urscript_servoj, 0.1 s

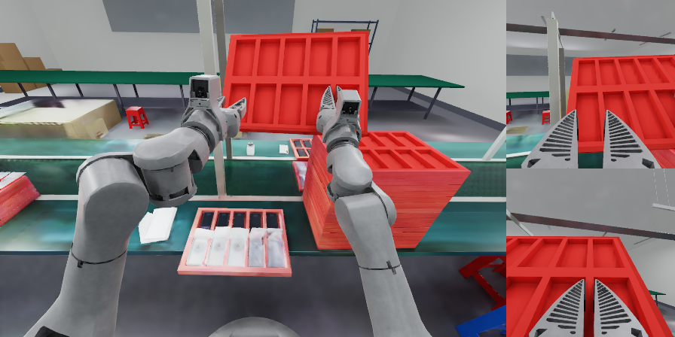R joints -70 -1 -10 -131 -7 -24 -17, 527 -225 659, 94 -16 30, -18 -98 3, 15. L joints 60 16 15 -155 -43 64 41, 454 71 646, 98 -21 0, -21 -98 0, 47. Base. Camera -109 25 806, 83 -2 -56, -1 -100 1
servoj([-1.2292, -0.0225, -0.1815, -2.2857, -0.1294, -0.4235, -0.2882]) # right
rq_move(224) # right
servoj([1.0527, 0.2801, 0.2577, -2.6974, -0.7568, 1.1107, 0.7135]) # left
rq_move(154) # left
set_base([0.000, 0.000, 0.0000])

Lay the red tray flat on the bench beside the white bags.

servoj([-1.2183, -0.0756, -0.3466, -2.1624, -0.1433, -0.2695, -0.4846]) # right
rq_move(255) # right
rq_move(153) # left
